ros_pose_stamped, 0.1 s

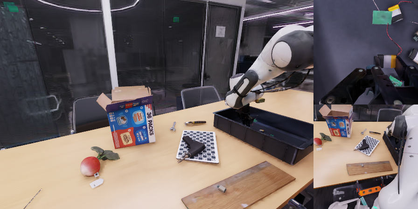R 595 -441 56, -9 -38 -92, -94 33 -4, 30. Camera 106 480 506, 83 -46 -32, -49 -87 -2
pose: {position: {x: 0.5951, y: -0.4412, z: 0.0556}, orientation: {x: 0.563, y: -0.802, z: 0.131, w: 0.149}}
gripper: {position: 0.0296}

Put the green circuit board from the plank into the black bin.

pose: {position: {x: 0.6029, y: -0.4397, z: 0.0263}, orientation: {x: 0.566, y: -0.804, z: 0.126, w: 0.131}}
gripper: {position: 0.0002}
